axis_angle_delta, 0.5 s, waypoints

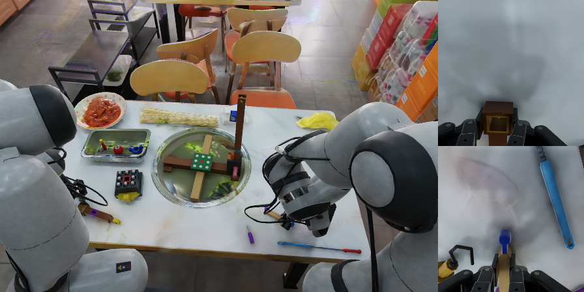R 331 -189 16, 11 23 -97, -90 44 0, 16. L 312 524 14, -7 -25 -97, 97 -25 0, 37. Camera -120 -2 952, 63 5 -78, 8 -100 0

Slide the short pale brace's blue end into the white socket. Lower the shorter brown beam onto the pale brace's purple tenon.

right position: 0.1 -0.1 0.1; gripper: 0.0
left position: -0.1 -0.1 0.1; rotation: 0.10 -0.35 -0.93 0.1; gripper: 0.0
